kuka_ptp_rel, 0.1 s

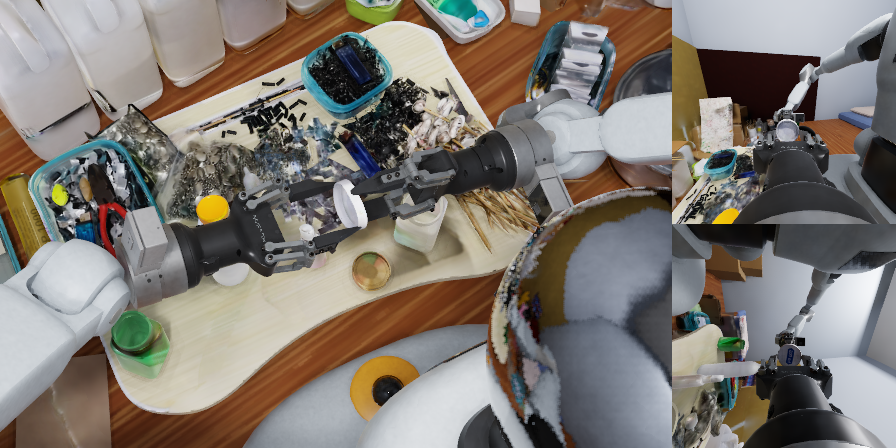R joints -6 31 -77 95 -55 30 62, 345 -22 262, 4 98 21, -1 -21 98, 56. L joints 146 31 -74 -110 -72 -28 35, 345 -8 265, -4 -98 -21, -100 4 0, 56. Camera -34 177 1230, 35 -16 -92, -43 -90 0

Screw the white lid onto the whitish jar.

R: PTP_REL {A1 -0.02, A2 0.00, A3 -0.01, A4 0.02, A5 0.00, A6 -0.06, A7 0.00}
R: GRIP(15.7)
L: PTP_REL {A1 0.05, A2 -0.04, A3 -0.06, A4 0.00, A5 0.04, A6 0.03, A7 0.03}
L: GRIP(14.4)
